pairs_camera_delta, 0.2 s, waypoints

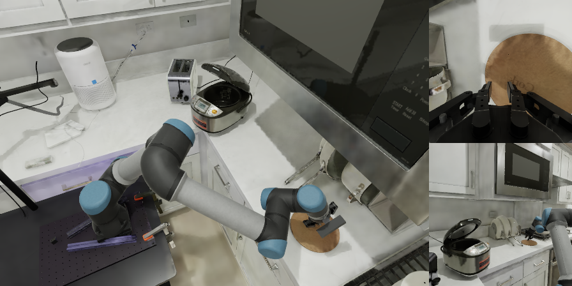R 413 292 939, 45 46 76, -80 59 12, 29. Camera 927, 0 -70 -72

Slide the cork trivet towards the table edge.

position x=+0 y=+7 z=+7 rotation rx=+0.1 ry=+0.0 rz=+0.1 grip=+1
